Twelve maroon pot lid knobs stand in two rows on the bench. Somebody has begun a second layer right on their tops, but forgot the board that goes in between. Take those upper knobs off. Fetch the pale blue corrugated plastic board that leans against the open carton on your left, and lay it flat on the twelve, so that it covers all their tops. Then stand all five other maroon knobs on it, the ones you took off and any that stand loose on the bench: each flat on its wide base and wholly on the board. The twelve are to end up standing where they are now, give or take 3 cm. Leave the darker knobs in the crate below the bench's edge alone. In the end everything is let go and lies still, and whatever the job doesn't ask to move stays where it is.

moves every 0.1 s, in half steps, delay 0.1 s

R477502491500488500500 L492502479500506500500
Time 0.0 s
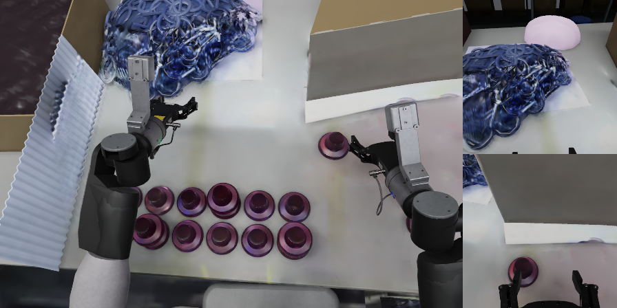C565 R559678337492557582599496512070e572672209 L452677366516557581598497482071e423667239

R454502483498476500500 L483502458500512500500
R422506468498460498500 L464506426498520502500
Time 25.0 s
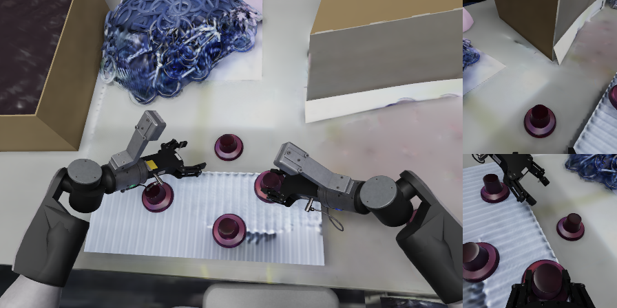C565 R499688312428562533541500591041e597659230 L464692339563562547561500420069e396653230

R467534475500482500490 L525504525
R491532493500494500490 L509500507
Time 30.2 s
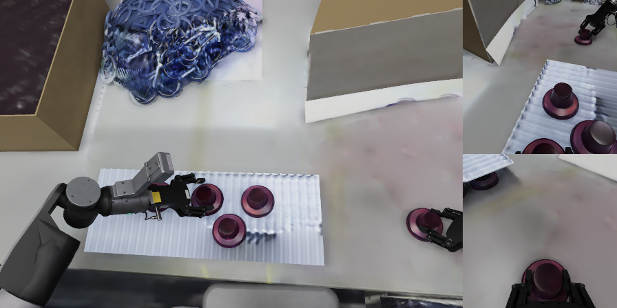C565 R591706298441562552566500575041e615633191 L468693312575561523529500404068e387644221

R500442500
R498434498
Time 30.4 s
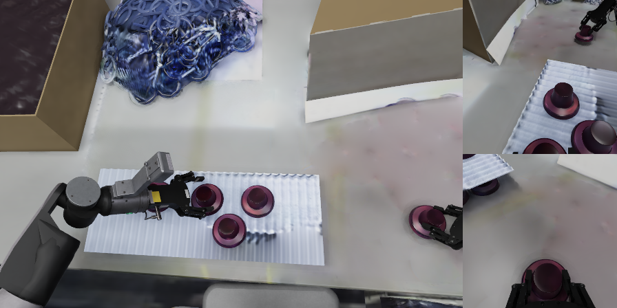C565 R591701298441562552566500575041e615631190 L468693312575561523529500404069e387644221

R498458498
R500488496
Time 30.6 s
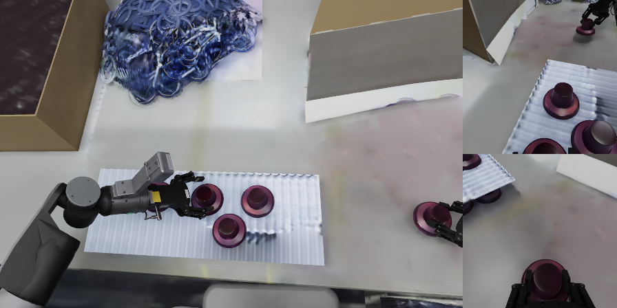C565 R591695298441562552566500575041e615630189 L468693312575561523529500404069e387644221

R500502496
hold
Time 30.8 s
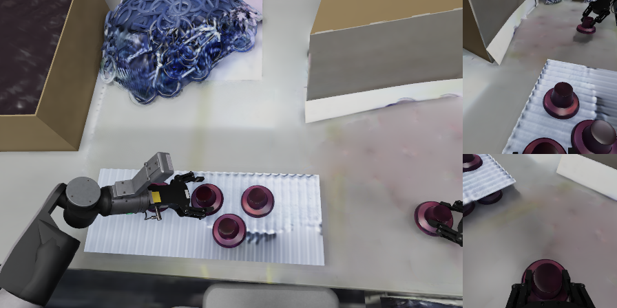C565 R591696298441562552566500575041e615629188 L468694312575561523529500404069e387644221

hold
R473492497500494502490 L496478498
R449482494500490502490 L490456497
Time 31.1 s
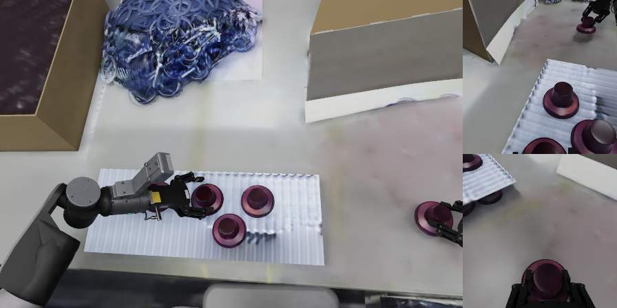C565 R589695298440562551565500576041e615629188 L468693311576562523529499404069e387644221

R408472490500482500490 L456428489
R382468489500478500490 L427418480
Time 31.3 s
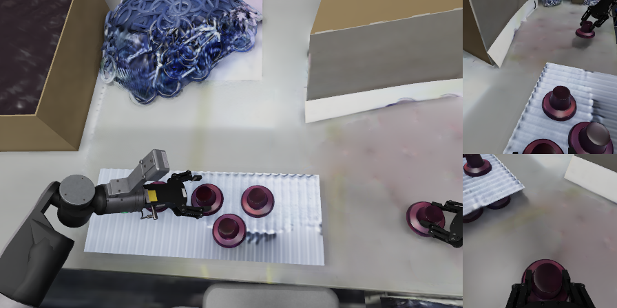C565 R581692297438562548561500579041e616629189 L465686310576561522529499404069e384639219

R368470487500474500490 L419442481
R365476485500474500490 L425470480
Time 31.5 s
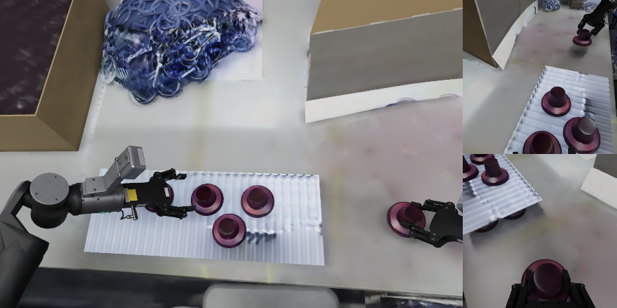C565 R568690296434562542554501584041e617628190 L457678308576561523529500404069e381633215

R364480487502474500490 L456490485
R364484487502474500490e514510553 L484498498
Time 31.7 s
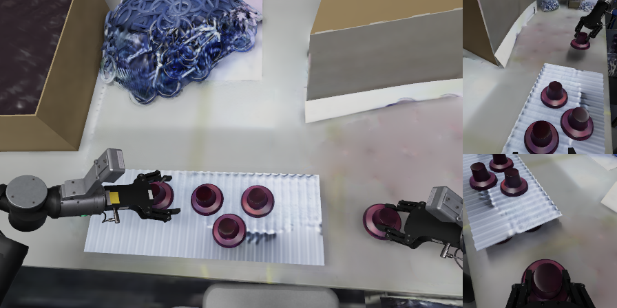C565 R554688294431562537547500588041e618628194 L451677307575562523529500404069e380631213

R364488487500474500490e511520565 Le492484503
R364488491502476502490 Le492482503
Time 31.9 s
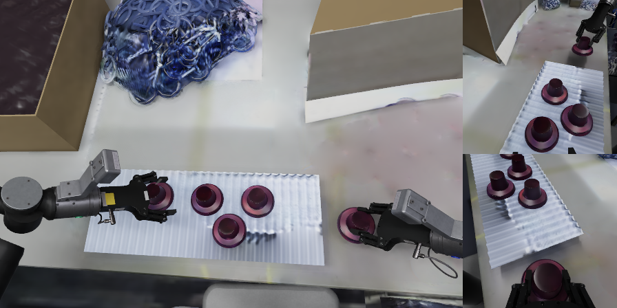C565 R540688292428562530539502592041e619630200 L452677307576561523529500404069e379629213

R364490491504476502490
R362490493504478502490
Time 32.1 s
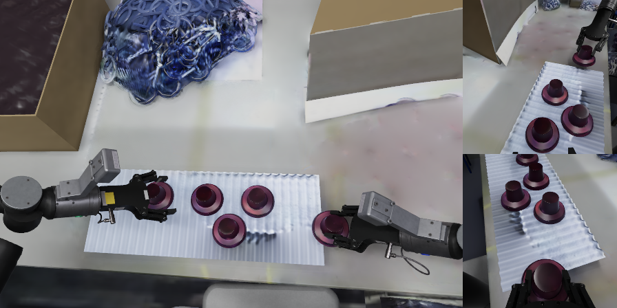C565 R527688291426563524532501595041e618635207 L451677307575562523529500404069e379628213

R379500497504478504490
R397512497502476504490
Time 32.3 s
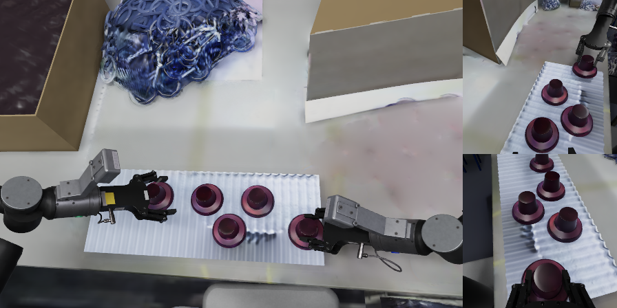C565 R515689290424562518524500597041e614642214 L451677307575561523529500404069e379629213

R446526502500486502490
R481526506502494502490
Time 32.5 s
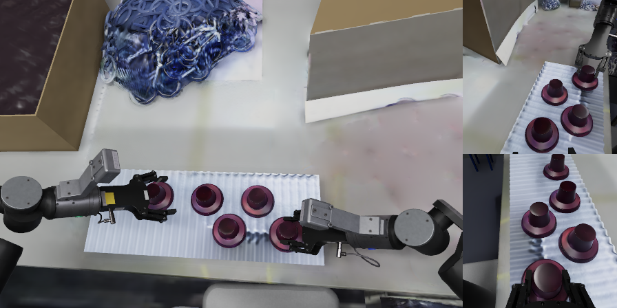C565 R508691289423562514518500598041e611647217 L451677307575562523529500404069e379628213

R498520504500498500530 Le494486503
R498508498500500500530 Le494486503
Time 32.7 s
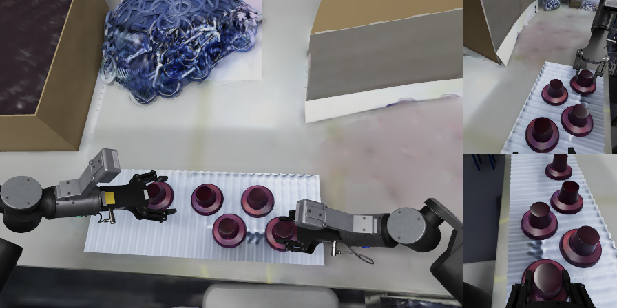C565 R508694290423562513517500599044e610648218 L451677307576561523529500404069e379628213

R498500500500500500526
R498500498500500500508
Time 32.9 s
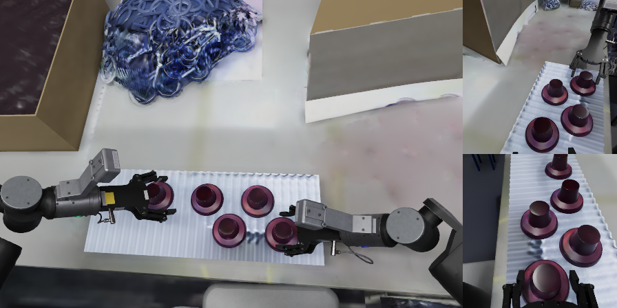C565 R508694290423562514517500598068e610648218 L451677307575562523529500404069e378627213

hold
hold
